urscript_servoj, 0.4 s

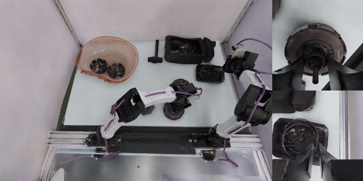R joints -24 96 64 -7 -19 -14, 433 -436 133, 81 1 -59, 1 -100 -2, 12. L joints -66 127 102 -48 1 0, 191 -118 49, 12 -27 -95, -91 -41 0, 44. Camera -156 64 950, 46 6 -88, 2 -100 -6
servoj([-0.4108, 1.6754, 1.1144, -0.1197, -0.3273, -0.2421]) # right
rq_move(219) # right
servoj([-1.1518, 2.2174, 1.7864, -0.8395, 0.0161, 0.0004]) # left
rq_move(125) # left

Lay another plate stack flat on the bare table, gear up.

servoj([-0.4108, 1.6765, 1.1144, -0.1197, -0.3273, -0.2421]) # right
rq_move(218) # right
servoj([-1.1487, 2.1858, 1.9831, -1.0488, 0.0177, 0.0031]) # left
rq_move(255) # left
